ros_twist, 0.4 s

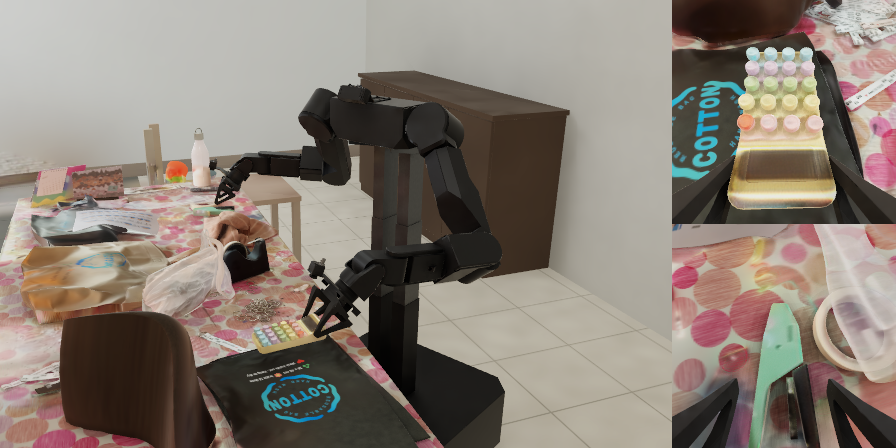R 168 -667 60, 45 -46 -77, -71 -71 1, 69. L 678 289 108, 70 -32 -64, -43 -90 -1, 68. Base. Camera 1553 1138 778, -70 -63 -34, -67 74 0

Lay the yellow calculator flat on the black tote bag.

right_twist: {linear: {x: 0.001, y: -0.001, z: 0.000}, angular: {x: 0.00, y: 0.00, z: 0.00}}
right_gripper: {position: 0.069}
left_twist: {linear: {x: 0.061, y: 0.097, z: -0.043}, angular: {x: -0.01, y: 0.00, z: 0.27}}
left_gripper: {position: 0.027}
cmd_vel: {linear: {x: 0.000, y: 0.000}, angular: {z: 0.000}}
